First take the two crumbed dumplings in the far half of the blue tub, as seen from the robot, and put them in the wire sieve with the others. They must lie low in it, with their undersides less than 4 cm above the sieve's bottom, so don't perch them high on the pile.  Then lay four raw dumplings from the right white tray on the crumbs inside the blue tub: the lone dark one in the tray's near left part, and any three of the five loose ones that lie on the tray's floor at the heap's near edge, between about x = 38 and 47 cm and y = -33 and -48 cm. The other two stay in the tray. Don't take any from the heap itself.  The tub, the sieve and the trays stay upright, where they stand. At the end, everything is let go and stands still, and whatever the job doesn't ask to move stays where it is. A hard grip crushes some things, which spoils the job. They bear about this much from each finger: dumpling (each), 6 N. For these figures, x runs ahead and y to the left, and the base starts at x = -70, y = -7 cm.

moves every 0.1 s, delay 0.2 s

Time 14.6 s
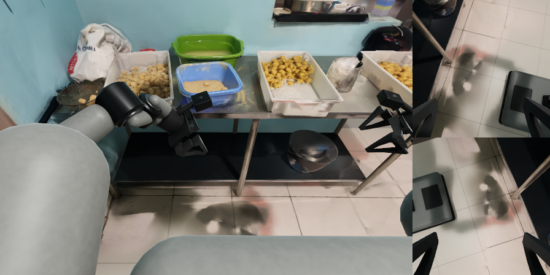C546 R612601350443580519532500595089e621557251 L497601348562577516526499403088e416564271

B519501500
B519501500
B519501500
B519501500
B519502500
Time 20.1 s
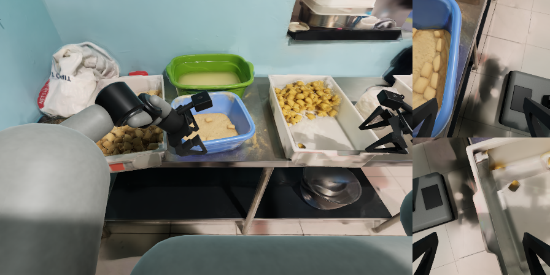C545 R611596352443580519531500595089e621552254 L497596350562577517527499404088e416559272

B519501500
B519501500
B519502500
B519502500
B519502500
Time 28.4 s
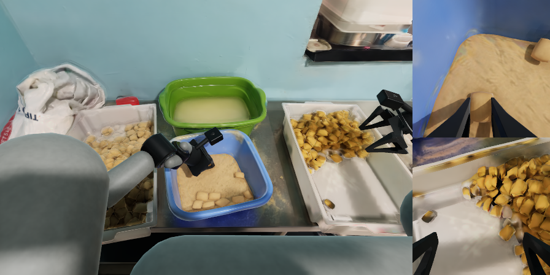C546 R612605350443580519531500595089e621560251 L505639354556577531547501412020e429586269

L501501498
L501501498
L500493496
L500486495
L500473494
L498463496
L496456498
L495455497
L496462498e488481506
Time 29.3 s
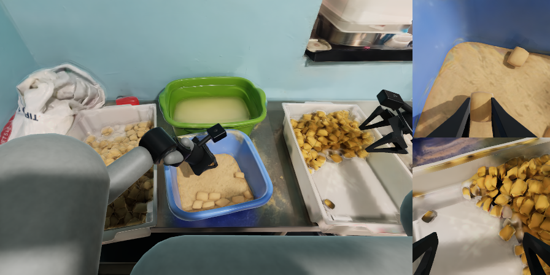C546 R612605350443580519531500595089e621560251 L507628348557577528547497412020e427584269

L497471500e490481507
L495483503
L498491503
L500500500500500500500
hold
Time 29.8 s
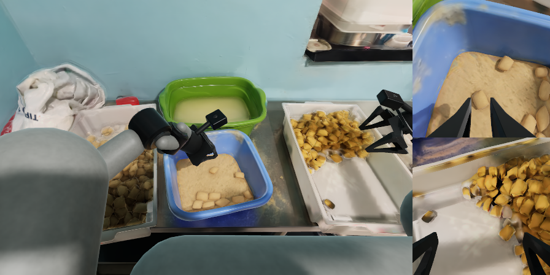C546 R612605350443580519531500595089e621560251 L506618347557577529547498412019e424579270

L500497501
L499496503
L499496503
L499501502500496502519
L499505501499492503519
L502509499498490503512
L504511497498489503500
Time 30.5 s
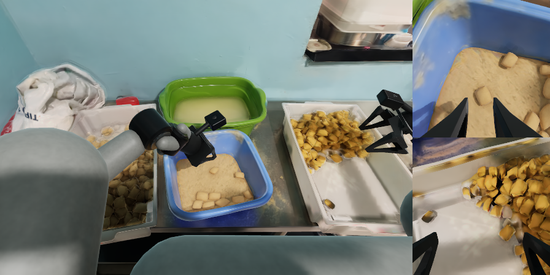C546 R612605350443580519531500595089e621560251 L504621347552579532552500415035e426581270

L505511498498488503500e517516500
L504512498498488503500e518516501
L501510500498490503500
L502508500498491503500
L502503500499494501500
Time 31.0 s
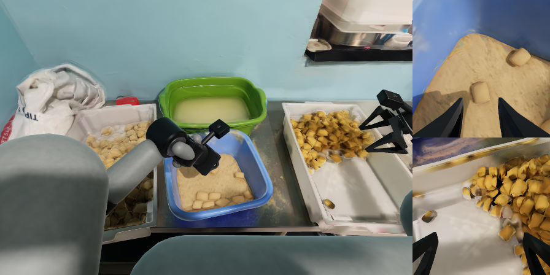C546 R612605350443580519531500595089e621560251 L505628346539584538568501427036e433590270

L502498502
L498496504
L497496504
L498496504
L498496504
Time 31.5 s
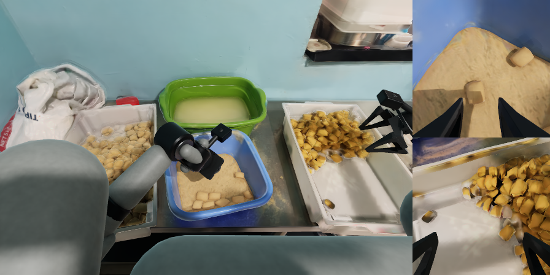C546 R612605350443580519531500595089e621560251 L507630345537585538571500430036e438594268

L498497502
L499497502
L499498501
hold
hold
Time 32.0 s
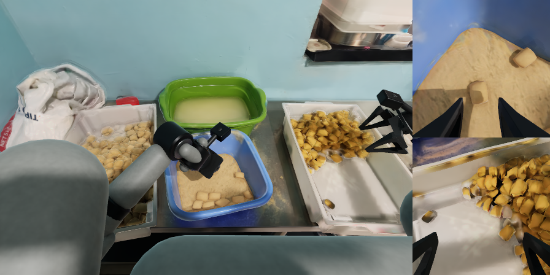C546 R612605350443580519531500595089e621560251 L506630345537585538572500430036e438594269

L502506504
L503513507
L503518507
L505517505
L504512503
L503508500
L503504500
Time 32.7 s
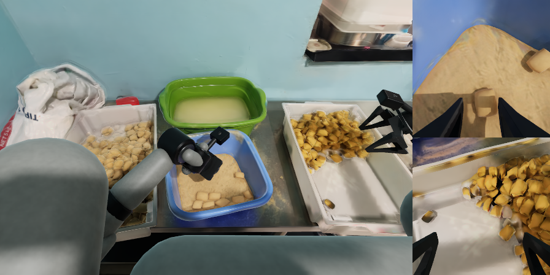C546 R612605350443580519531500595089e621560251 L506638348536585539573501431036e438594269

L503504499
L502503499499501500485
L503503498499501500485
L503502499499501500491
L503502499
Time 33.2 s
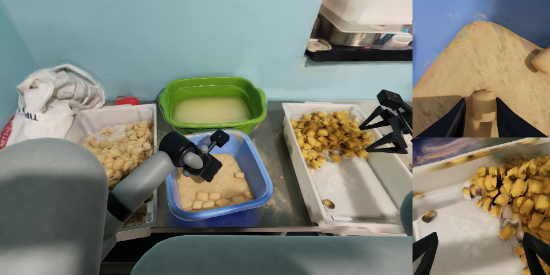C546 R612605350443580519531500595089e621560251 L506639348536585538573501431022e438594269

L502502499500501499495
L502501499500501499495
L502501498499501500495
L502501498
L501501498
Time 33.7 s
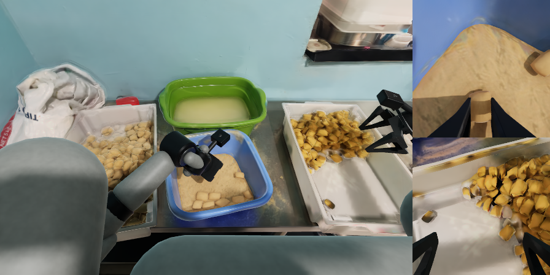C546 R612605350443580519531500595089e621560251 L507639349537585539572500431019e438594270

L501500498
L501500498
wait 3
L500492498
L499484496
L498472495501502500500
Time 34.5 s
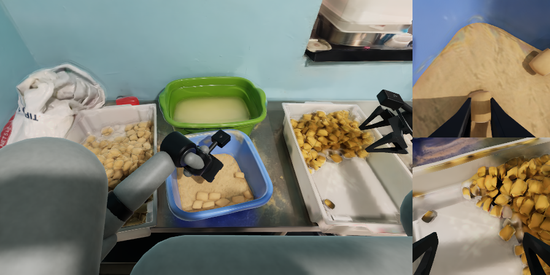C546 R612605350443580519531500595089e621560251 L507640348537585538572500430018e438593270

L497464497502504500500
L495460495501509500500
L494457496501513500500
L493464498502511501500e471456517
L494473500502508501500e476458514
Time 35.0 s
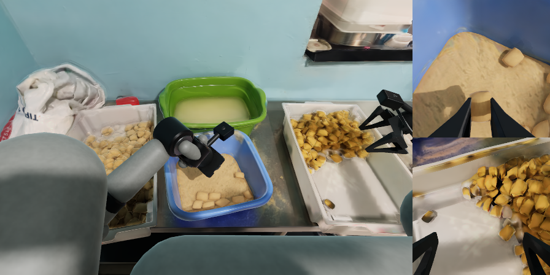C546 R612605350443580519531500595089e621560251 L508624343543585531561498421018e433588272

L496485501501504501500
L496493503
hold
hold
hold
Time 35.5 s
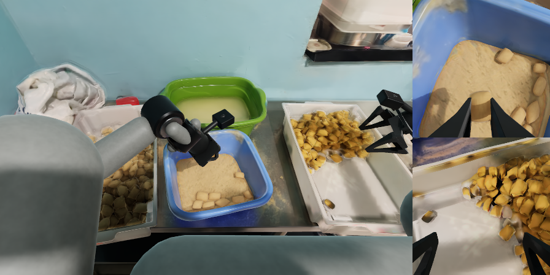C546 R612605350443580519531500595089e621560251 L506617344544585530556500417018e426576277

L490495499
L479491497
L460485498
L450483496501498500500e461447476
L435488502500494503500e463438474
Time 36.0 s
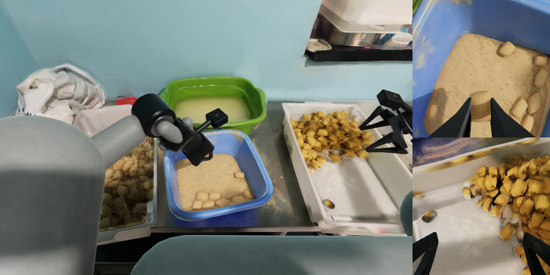C546 R612605350443580519531500595089e621560251 L499613343545584529555499417018e420569273

L427492508499490504500
L426491516499488504500
L426498514497487503500
L426500512497486503500
L424498511498486503500
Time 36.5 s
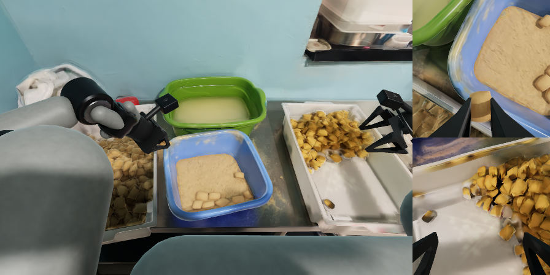C546 R612605350443580519531500595089e621560251 L465608348538586534568499427018e408544262

L425499503499486502500e504447489
L423500497499485503500
L425497490500485503500
L427493491503485502500
L428504476499484501500
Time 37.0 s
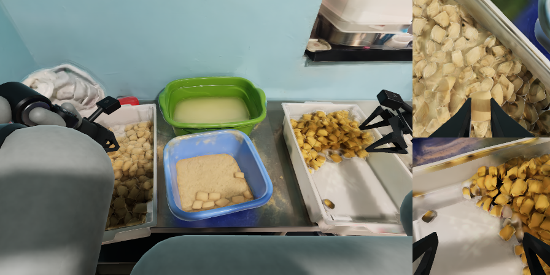C546 R612605350443580519531500595089e621560251 L427609350526587542585500447018e408523256

L431506471500484500500
L433505470501485500500
L432506469500484501500
L433506470501484501500
L436507469501485500500
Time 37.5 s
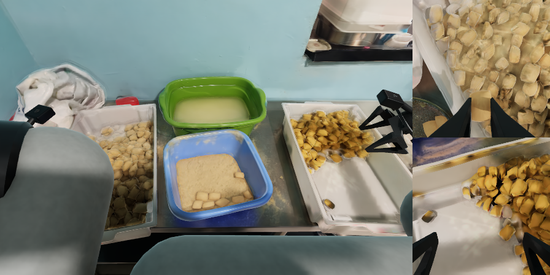C546 R612605350443580519531500595089e621560251 L391612336513587547596500474018e411512252

L440508470500486500500
L444507474501487500500
L460505481501491500500
L474506486500494499500
L492505496501497498500
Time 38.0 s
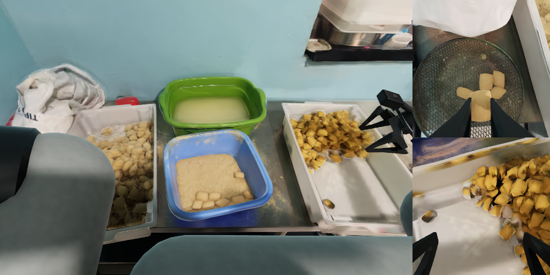C546 R612605350443580519531500595089e621560251 L360614321499587550600502498018e411513252

L498503500
L502500502
L502500502
L502500502
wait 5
L500509507500504500500
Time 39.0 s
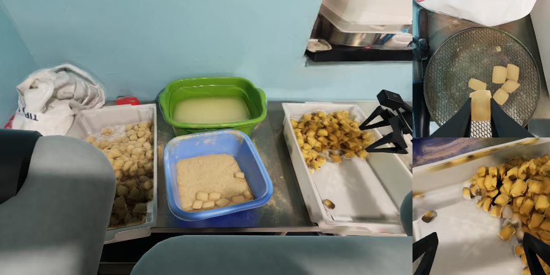C546 R612605350443580519531500595089e621560251 L358616320500586551600500500018e410518253

L501518514501508500500
L503534522502513500500
L504544526502516499500
L505549522502514498500
L505549515501511498500
L503540507499506498500
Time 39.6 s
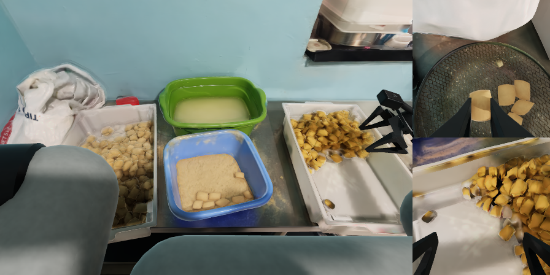C546 R612605350443580519531500595089e621560251 L358630332510584554598502479018e407534256

L502530504
L501517501499500499514
L499505501500500500514
L499500499500500500509
L497497499
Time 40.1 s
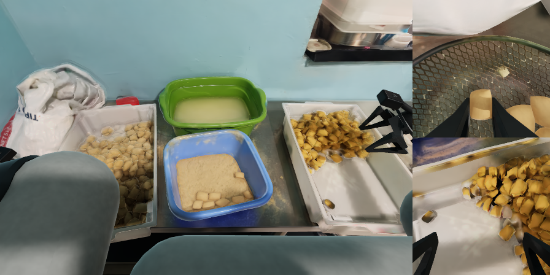C546 R612605350443580519531500595089e621560251 L360644335515583553597499474029e407552257

L498497499
L498498499
L499498499
L499498499
hold
L499498500
L499498500
L499498501
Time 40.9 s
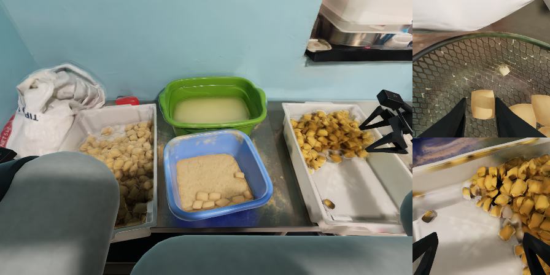C546 R612605350443580519531500595089e621560251 L359644334515583553597499474029e407553257

hold
hold
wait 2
L500489499
L500478499
L501461495
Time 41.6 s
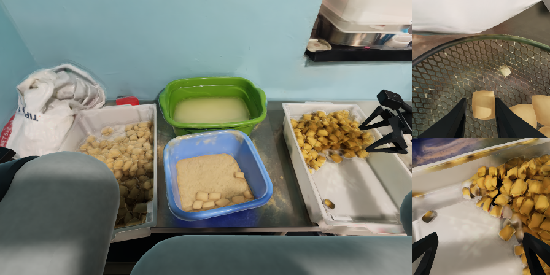C546 R612605350443580519531500595089e621560251 L359643334515583553597499475030e407548257

L502448494
L503439492
L504434494501501503500
L522443501500505503507
L539452508500509502507
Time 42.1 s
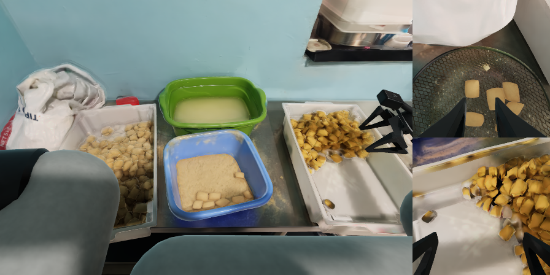C546 R612605350443580519531500595089e621560251 L362621330516584552596498474030e408527256

L555470517500512501505
L561487518498513502500
L566497521498515502500
L567497523499516501500
L566496524499515502500
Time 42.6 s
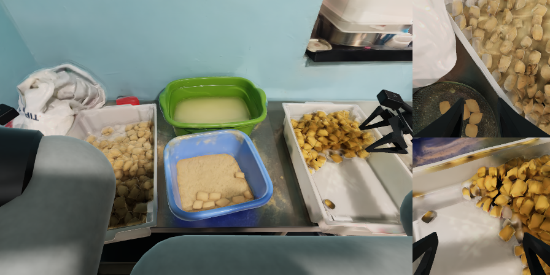C546 R612605350443580519531500595089e621560251 L390609336524586545589500454034e412511254

L568497524499515501500
L570500522499516500500
L569500520499515501500
L572504513498515500500
L574505509498515499500
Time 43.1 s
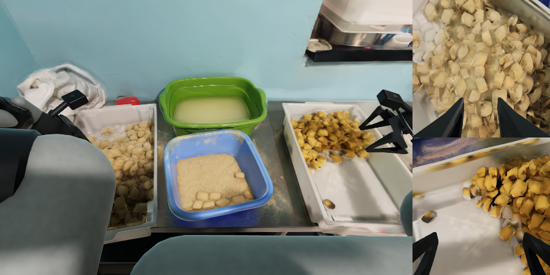C546 R612605350443580519531500595089e621560251 L423606349532588536573502431034e410519256

L575504505499515498500
L578504502499514497500
L579503498500514497500e508553521
L582499497501514496500e514533527
L576487500504514498500
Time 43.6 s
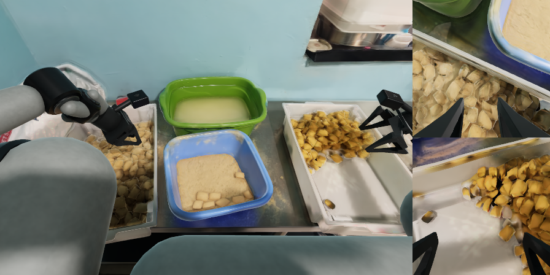C546 R612605350443580519531500595089e621560251 L460611350540589522553497415034e408545263

L574484502505514498500
L578494490501515497500
L577495490501514497500
L574496493502514498500
L571499495502514499500e535508536
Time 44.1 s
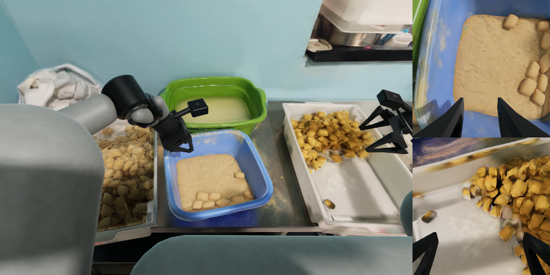C546 R612605350443580519531500595089e621560251 L496610346546588513531498405034e418558277

L561514495501513499500e533508529
L551524499502512499500
L534535502502511499500
L524541500501510499500
L513535500500506499500
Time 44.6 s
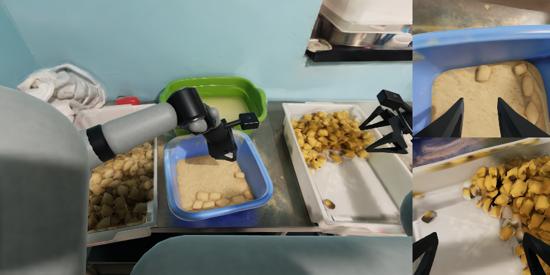C546 R612605350443580519531500595089e621560251 L523621344549587504509500400034e432565289

L509528498499505499500
L507513498500503499500
L504503498
L503499498
L503498498
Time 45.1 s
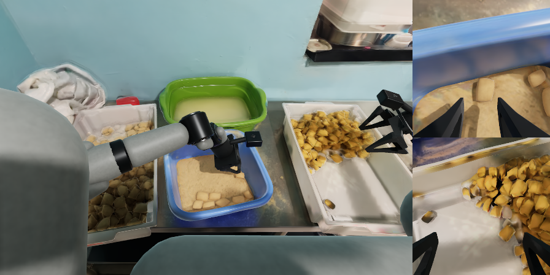C546 R612605350443580519531500595089e621560251 L525633345549587501503499400034e437569290

L503498498
L503499498
L503499499
L502499499
hold
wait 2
